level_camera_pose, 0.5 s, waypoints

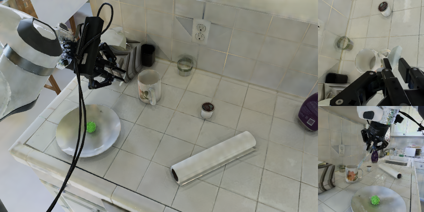R -114 535 558, 66 70 27, -17 49 -86, 19. Camera 760, 0 77 64, 100 0 0
R472634389566570527483549414019

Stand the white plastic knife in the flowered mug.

R478629408578542547546512412000
